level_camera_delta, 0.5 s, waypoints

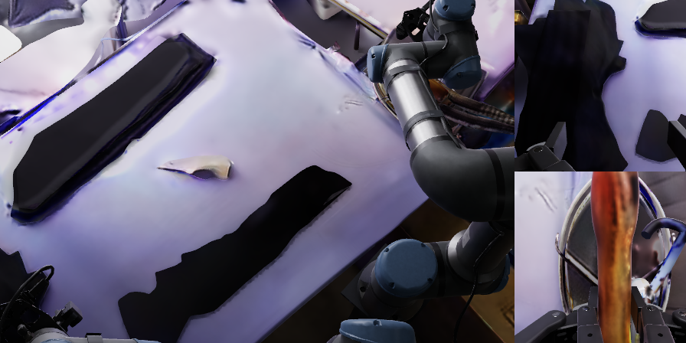R 390 1579 889, -3 100 2, 71 0 71, 29. L -372 1304 234, -35 88 31, 67 0 74, 88. Camera 1720, 0 93 38, 100 0 0

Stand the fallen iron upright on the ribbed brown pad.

R533499528501502500471
